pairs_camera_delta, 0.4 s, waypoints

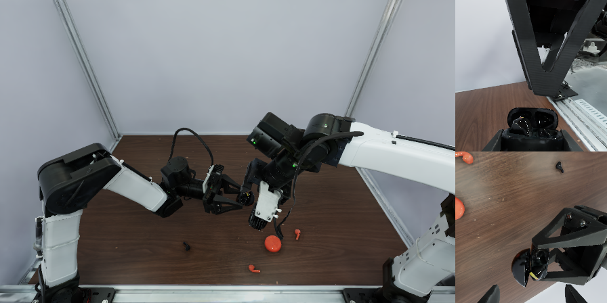R 66 105 549, -38 53 76, -89 -44 -13, 58. L 35 128 591, 95 15 -27, -30 65 -70, 50. Camera 655, -1 -77 -64

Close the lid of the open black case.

R: position x=-5 y=+5 z=+10 rotation rx=+0.4 ry=+0.5 rz=+0.7 grip=+1 | L: position x=+0 y=-1 z=-1 rotation rx=+0.7 ry=+0.5 rz=-0.6 grip=-12
